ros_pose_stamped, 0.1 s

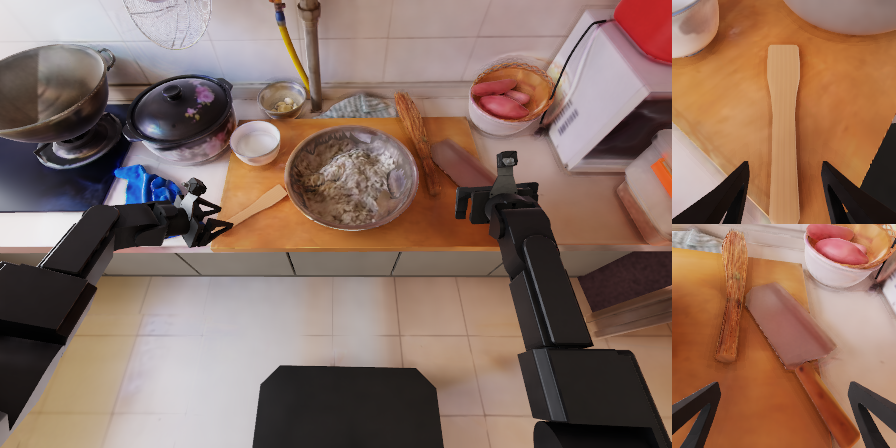R 599 -279 135, 82 -9 -56, -1 -99 15, 99. L 568 305 65, 48 -58 -65, -77 -64 0, 55. Base. Camera 216 25 658, 50 2 -87, 2 -100 -1
right_pose: {position: {x: 0.5994, y: -0.2792, z: 0.1346}, orientation: {x: 0.883, y: 0.031, z: 0.463, w: 0.068}}
right_gripper: {position: 0.0993}
left_pose: {position: {x: 0.5676, y: 0.3047, z: 0.0649}, orientation: {x: 0.823, y: -0.386, z: 0.378, w: 0.177}}
left_gripper: {position: 0.0547}
base: {forward: 0.0000, left: 0.0000, turn_left: 0.000}

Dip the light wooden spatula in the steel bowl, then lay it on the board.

right_gripper: {position: 0.0991}
left_pose: {position: {x: 0.5668, y: 0.3069, z: 0.0636}, orientation: {x: 0.824, y: -0.386, z: 0.376, w: 0.177}}
left_gripper: {position: 0.0556}
base: {forward: -0.0001, left: 0.0000, turn_left: 0.000}
